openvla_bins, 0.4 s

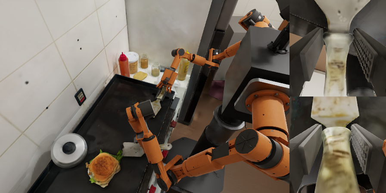R 98 8 1108, -42 91 5, -85 -41 34, 34. L 27 269 883, 25 62 74, -3 -76 65, 35. Camera 1072, 0 -64 -77

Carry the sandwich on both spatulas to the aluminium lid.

128 136 135 128 128 128 174 128 136 136 128 128 128 177
